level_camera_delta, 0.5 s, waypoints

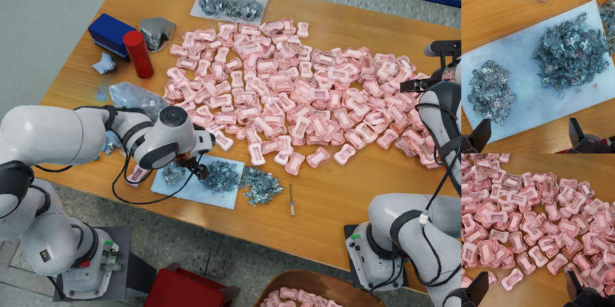R 527 817 589, -2 88 47, 100 0 4, 90. L -140 1103 457, 2 100 -1, 83 -2 -55, 90. Camera 1225, 0 90 43, 100 0 0

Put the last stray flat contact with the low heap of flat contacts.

L518479501501497502500
